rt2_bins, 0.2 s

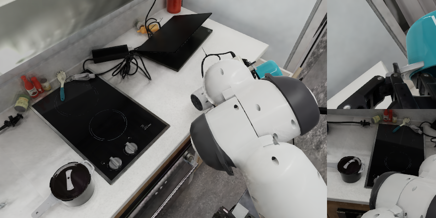R 430 -623 73, -17 -98 -8, -80 19 -57, 22. Camera 232 193 767, 39 -46 -80, -76 -65 0

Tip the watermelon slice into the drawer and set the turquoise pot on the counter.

0 128 128 128 129 128 128 255
